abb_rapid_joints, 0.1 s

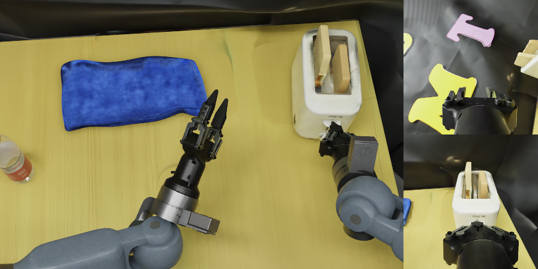R joints -15 21 -39 120 97 -10 57, 534 -290 140, 77 -8 -64, -11 -99 0, 0. L joints 10 -49 61 -113 6 34 -45, 534 -35 306, 86 -45 24, 4 -40 -91, 49. Camera 116 29 1195, 37 -3 -93, -7 -100 0
T_ROB_R: MoveAbsJ [-15.3,20.6,-38.9,120.2,97.2,-10.2,56.5], vmax, fine, tool0;
T_ROB_R: g_MoveTo 0.0;
T_ROB_L: MoveAbsJ [9.7,-48.8,60.6,-113.0,5.7,34.1,-45.4], vmax, fine, tool0;
T_ROB_L: g_MoveTo 49.4;

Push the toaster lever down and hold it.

T_ROB_R: MoveAbsJ [-17.2,22.0,-40.5,117.7,94.6,-8.1,55.0], vmax, fine, tool0;
T_ROB_L: g_MoveTo 49.9;
